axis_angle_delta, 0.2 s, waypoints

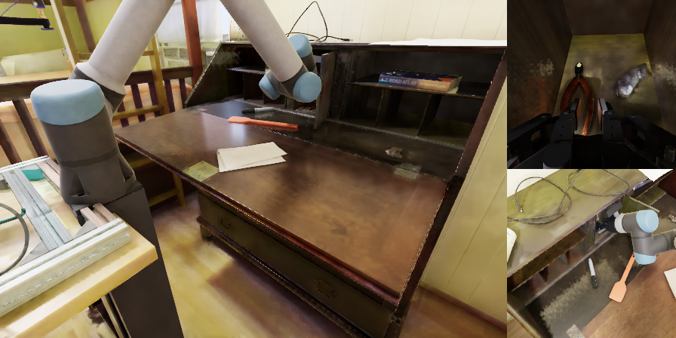R 784 -80 42, 71 15 -69, 11 -99 -10, 22. Camera -102 -600 272, 63 61 -48, 69 -72 -1

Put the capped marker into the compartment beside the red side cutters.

position: -1.5 -0.1 0.1; rotation: -0.39 0.22 -0.89 2.4
